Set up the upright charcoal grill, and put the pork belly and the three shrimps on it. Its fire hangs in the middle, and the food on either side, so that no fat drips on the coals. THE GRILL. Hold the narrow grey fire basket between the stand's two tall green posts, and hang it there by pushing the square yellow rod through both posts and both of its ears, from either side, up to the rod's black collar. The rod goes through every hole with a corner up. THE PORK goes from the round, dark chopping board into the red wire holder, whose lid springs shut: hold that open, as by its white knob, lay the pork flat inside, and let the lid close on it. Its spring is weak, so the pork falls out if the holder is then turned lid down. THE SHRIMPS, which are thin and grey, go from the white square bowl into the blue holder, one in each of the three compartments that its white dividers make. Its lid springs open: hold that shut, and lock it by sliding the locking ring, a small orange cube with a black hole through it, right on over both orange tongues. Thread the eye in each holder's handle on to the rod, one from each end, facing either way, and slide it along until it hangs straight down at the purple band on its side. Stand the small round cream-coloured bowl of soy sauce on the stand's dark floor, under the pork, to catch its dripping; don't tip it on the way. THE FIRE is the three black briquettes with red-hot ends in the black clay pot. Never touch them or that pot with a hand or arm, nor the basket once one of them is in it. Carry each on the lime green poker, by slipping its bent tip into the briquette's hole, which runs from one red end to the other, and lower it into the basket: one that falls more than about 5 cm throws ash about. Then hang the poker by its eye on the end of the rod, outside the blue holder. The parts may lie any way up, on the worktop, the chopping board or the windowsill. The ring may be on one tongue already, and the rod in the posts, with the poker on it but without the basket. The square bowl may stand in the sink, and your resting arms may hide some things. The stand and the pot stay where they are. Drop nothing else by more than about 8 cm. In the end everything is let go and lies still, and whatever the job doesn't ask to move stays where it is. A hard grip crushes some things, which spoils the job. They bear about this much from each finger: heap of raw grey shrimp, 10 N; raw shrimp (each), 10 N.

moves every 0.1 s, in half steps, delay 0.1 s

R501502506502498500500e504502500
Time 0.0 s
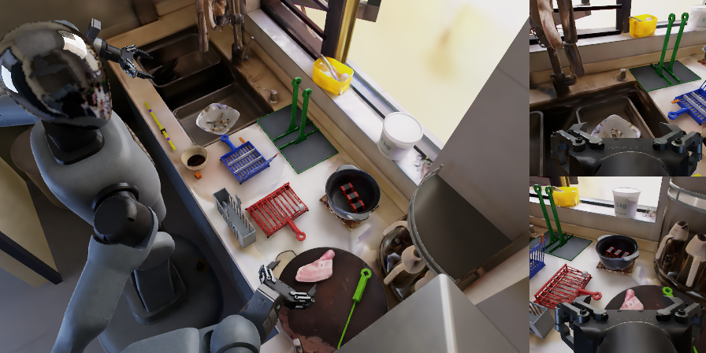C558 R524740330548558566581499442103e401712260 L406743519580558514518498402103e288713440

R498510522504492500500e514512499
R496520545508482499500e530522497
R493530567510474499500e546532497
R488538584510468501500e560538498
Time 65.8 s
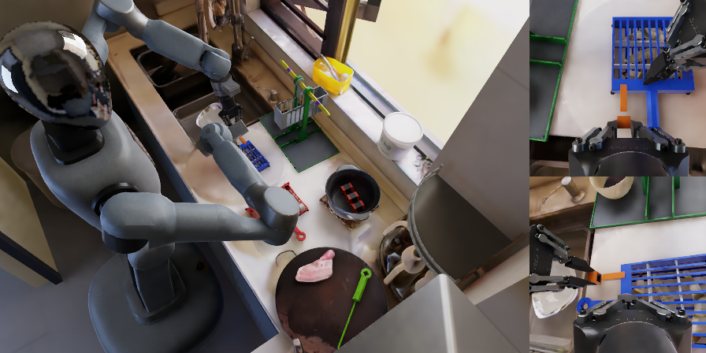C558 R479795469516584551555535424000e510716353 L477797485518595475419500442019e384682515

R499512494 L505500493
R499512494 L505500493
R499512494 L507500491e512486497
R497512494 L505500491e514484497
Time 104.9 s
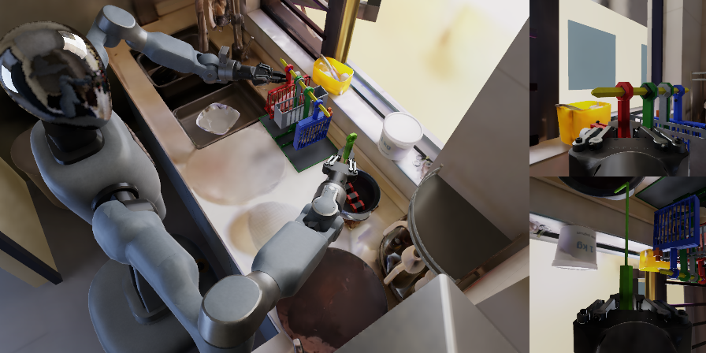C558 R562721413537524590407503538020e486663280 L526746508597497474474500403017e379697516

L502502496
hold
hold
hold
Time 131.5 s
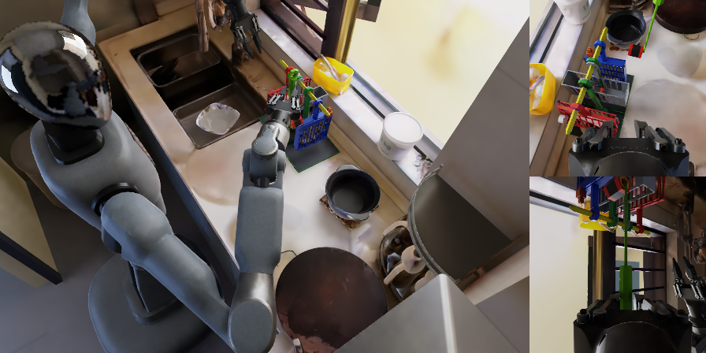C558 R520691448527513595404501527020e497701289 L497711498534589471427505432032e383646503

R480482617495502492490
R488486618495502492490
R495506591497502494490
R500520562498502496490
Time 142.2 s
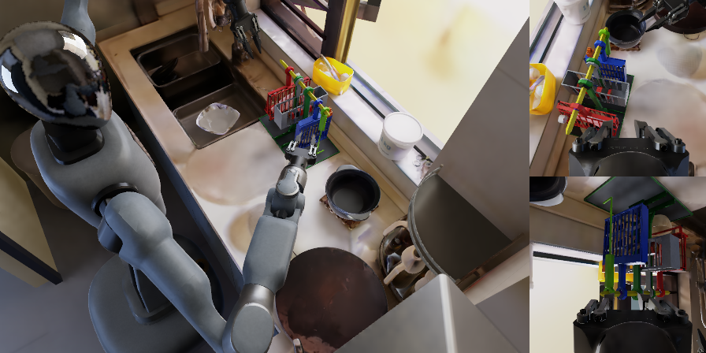C558 R536735438528524593404502528035e490705281 L497711498534589471427505432032e383646503

hold
hold
hold
hold
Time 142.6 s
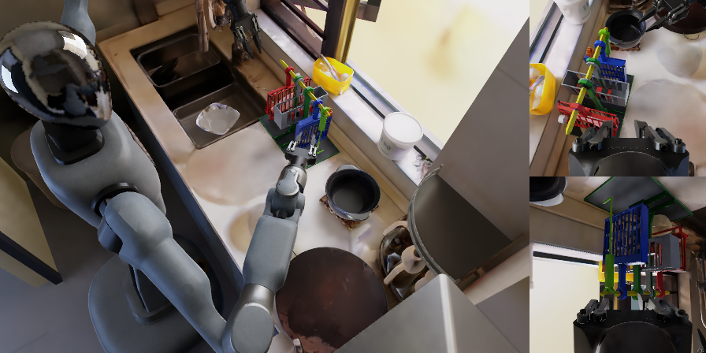C558 R536735438528524593404502528035e490705281 L497711498534589471427505432032e383646503

done
